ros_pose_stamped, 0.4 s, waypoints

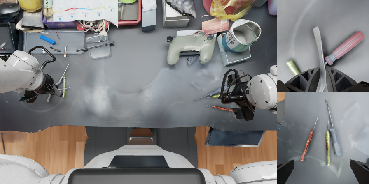R 196 -315 135, 0 0 -100, 99 17 0, 77. L 241 347 24, -7 4 -100, 53 85 0, 15. Camera 142 -6 854, 10 2 -99, 0 -100 -2
right_pose: {position: {x: 0.1964, y: -0.3152, z: 0.1347}, orientation: {x: 0.645, y: 0.764, z: 0.000, w: 0.000}}
right_gripper: {position: 0.0766}
left_pose: {position: {x: 0.2413, y: 0.3474, z: 0.0237}, orientation: {x: -0.275, y: -0.961, z: -0.009, w: 0.037}}
left_gripper: {position: 0.0155}

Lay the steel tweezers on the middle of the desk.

right_pose: {position: {x: 0.1943, y: -0.3162, z: 0.1293}, orientation: {x: 0.653, y: 0.758, z: 0.001, w: 0.000}}
right_gripper: {position: 0.0254}
left_pose: {position: {x: 0.2427, y: 0.3477, z: 0.0294}, orientation: {x: -0.274, y: -0.961, z: -0.009, w: 0.038}}
left_gripper: {position: 0.0000}
